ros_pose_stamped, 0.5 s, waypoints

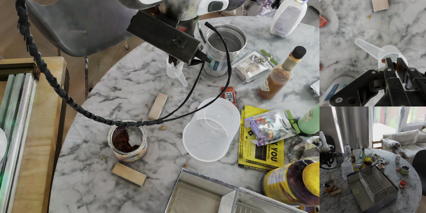R 477 199 64, -1 -1 -100, -79 61 0, 9. Camera 414 -177 549, 3 45 -90, 100 -6 0
pose: {position: {x: 0.4773, y: 0.1985, z: 0.0641}, orientation: {x: 0.439, y: -0.899, z: 0.001, w: 0.004}}
gripper: {position: 0.0094}

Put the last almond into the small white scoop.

pose: {position: {x: 0.4764, y: 0.1978, z: 0.0669}, orientation: {x: 0.440, y: -0.898, z: 0.002, w: 0.000}}
gripper: {position: 0.0516}
